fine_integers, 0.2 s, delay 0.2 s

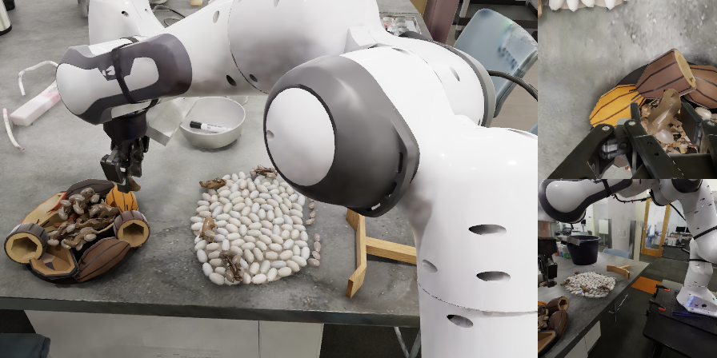R 549 448 139, 0 12 -99, -97 25 3, 44. Camera -124 199 717, 76 -1 -65, 0 -100 1
54868,44817,13904,-18811,24213,1486,4430

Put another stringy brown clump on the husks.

54007,57242,12996,-23359,18569,102,4458
